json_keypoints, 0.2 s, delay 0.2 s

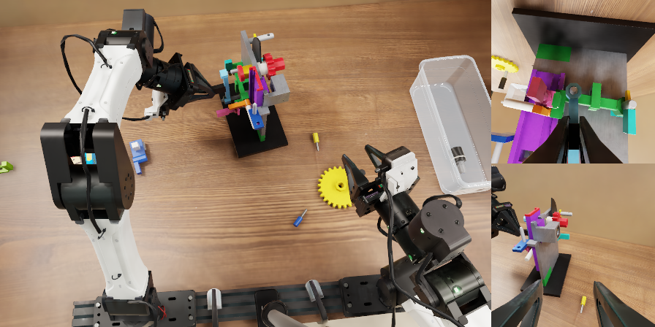R 216 -166 240, 93 35 -14, 36 -93 0, 43. L 422 95 152, 7 -72 -69, 97 22 -13, 10. Camera -41 47 891, 37 -2 -93, -8 -100 -1
{"right": {"points": [104.8, -208.4, 256.7, 204.6, -136.4, 240.5, 227.2, -195.6, 240.3]}, "left": {"points": [414.3, 180.7, 234.9, 436.7, 97.9, 149.6, 408.0, 91.5, 153.5]}}

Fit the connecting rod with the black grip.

{"right": {"points": [104.9, -208.6, 256.6, 204.6, -136.4, 240.4, 227.3, -196.0, 240.2]}, "left": {"points": [417.1, 182.9, 233.5, 436.7, 98.9, 149.0, 411.7, 93.6, 152.4]}}
